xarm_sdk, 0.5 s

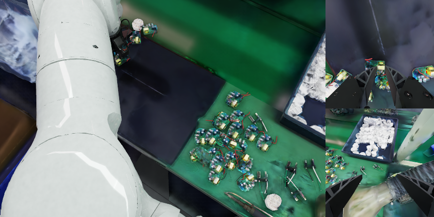R 357 -316 229, 53 14 -83, 25 -97 -1, 89. L 371 556 29, 1 0 -100, -96 27 -1, 30. Camera 39 141 805, 31 20 -93, 55 -83 0
right.set_servo_cartesian([356.8, -315.8, 228.6, -179.6, -33.6, 14.1])
right.set_gripper_position(845)
left.set_servo_cartesian([371.3, 556.2, 29.3, -179.6, 0.0, -105.7])
left.set_gripper_position(285)

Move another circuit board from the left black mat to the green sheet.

left.set_servo_cartesian([370.3, 554.6, 21.1, -179.8, 0.0, -106.0])
left.set_gripper_position(287)
